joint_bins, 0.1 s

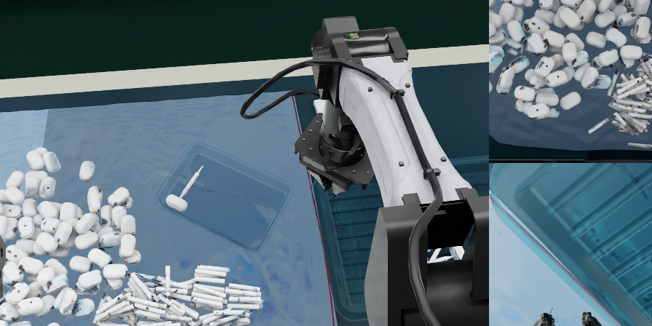R joints 2 131 117 -79 1 40, 433 -168 87, -4 -1 -100, -63 -77 4, 13. L joints 13 78 99 -85 6 11, 274 229 312, 45 0 -90, 0 -100 0, 94. Camera 55 -13 805, 51 -5 -86, -9 -100 0

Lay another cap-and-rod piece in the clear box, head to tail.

123 127 127 127 130 124 34 128 128 128 128 128 128 255
